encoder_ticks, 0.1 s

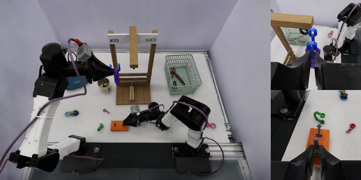R joints 51 107 26 71 -47 -7, 142 65 74, -15 98 -12, 99 15 -1, 7. L joints -12 65 87 -28 67 6, 213 103 461, 18 -98 -4, -98 -18 0, 6. Camera -165 14 956, 51 -1 -86, 0 -100 1
2625,3267,2341,2857,1508,1967,7,1907,2784,3033,1732,2813,2111,6

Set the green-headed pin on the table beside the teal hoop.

2626,3203,2351,2777,1509,1968,0,1907,2784,3033,1732,2813,2111,0
